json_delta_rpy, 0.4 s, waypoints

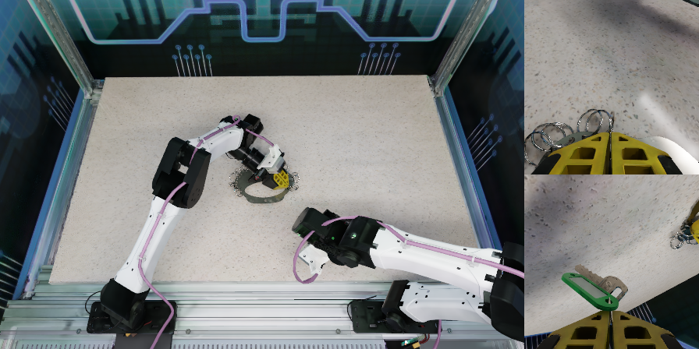R 197 -164 108, 62 -7 -78, 53 77 35, 3. L 354 -59 17, -47 -78 -42, -86 51 0, 3. Camera -159 -2 953, 50 1 -86, 0 -100 -1

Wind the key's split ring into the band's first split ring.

{"right": {"position": {"x": 17.4, "y": 78.1, "z": -4.3}, "rotation": {"roll": 10.6, "pitch": -3.3, "yaw": -3.5}, "grip": 0.00}, "left": {"grip": 0.00}}
